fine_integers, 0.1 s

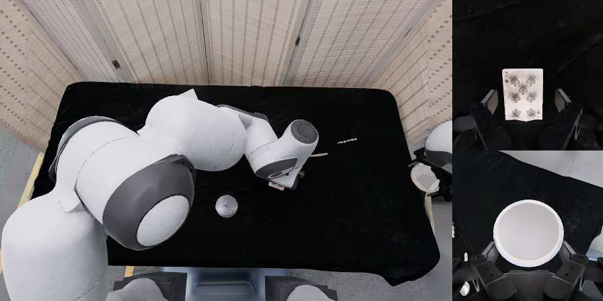R 358 -542 205, 0 0 -100, -95 -32 0, 81. L 411 -179 22, -2 0 -100, 34 94 0, 75. Camera 133 -9 861, 41 2 -91, 4 -100 -1
35807,-54179,20531,25459,-18370,-40,8076,41136,-17888,2238,-5386,-30705,1,7547

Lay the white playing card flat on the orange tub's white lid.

35810,-54182,20533,25456,-18374,-43,4200,41516,-18447,1268,-5297,-31000,8,7531
